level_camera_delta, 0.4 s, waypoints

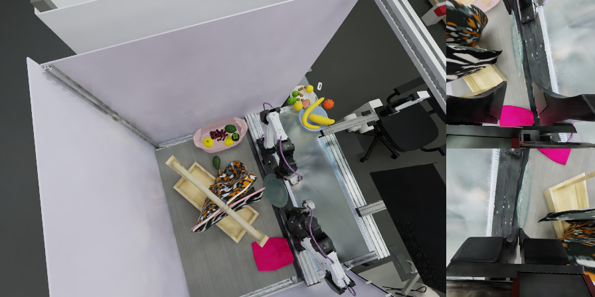R 341 1203 101, 12 74 -66, -88 -23 -42, 3. L 393 1183 -80, -27 64 72, 96 27 12, 60. Camera 1432, 0 97 23, 100 0 0

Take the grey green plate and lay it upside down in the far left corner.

R500498499499500500497 L481550545507501502499
